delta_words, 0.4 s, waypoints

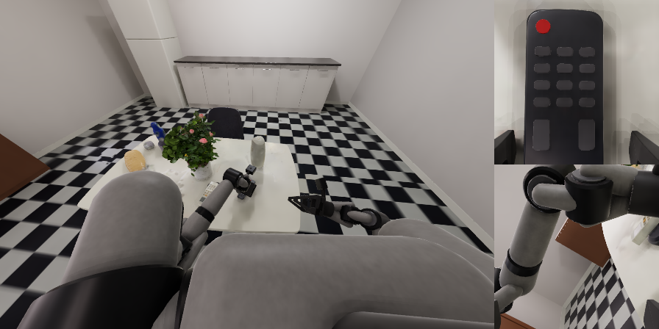R 175 468 275, -96 -11 25, 4 86 52, 72. L 0 623 431, 23 89 40, 86 0 -51, 59. Base. Camera 637, 0 71 70, 100 0 0

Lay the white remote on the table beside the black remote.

R right 0 tipaway 0 close 1 L right 3 up 3 near 13 tipnear 2 open 1 B500500500
